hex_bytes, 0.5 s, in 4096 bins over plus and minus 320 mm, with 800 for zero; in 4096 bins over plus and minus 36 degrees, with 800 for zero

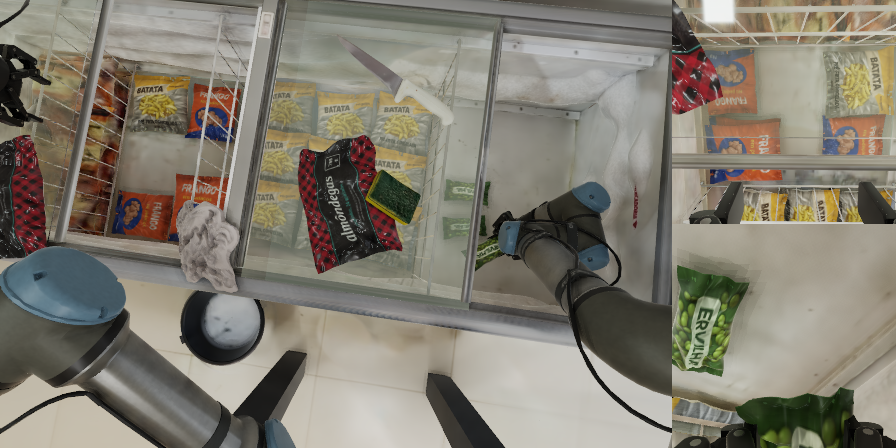R 391 1185 50, -41 85 -32, 46 -12 -88, 49. L -665 773 337, 1 100 0, 13 0 99, 77. Camera 1343, -6 99 10, 100 6 0

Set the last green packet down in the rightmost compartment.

8958429B97C96E582EE4A85C8158DF800800800212
